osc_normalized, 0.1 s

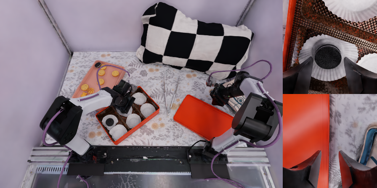R 291 -388 73, 28 42 -86, 84 -54 2, 34. L 265 132 28, 32 -20 -93, -52 -85 0, 53. Camera -123 11 857, 51 2 -86, 1 -100 -2

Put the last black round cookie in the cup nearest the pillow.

[0.000, 0.000, 0.000, 0.000, 0.000, 0.000, 0.25, 0.001, 0.001, 0.064, -0.008, -0.007, 0.017, -0.17]
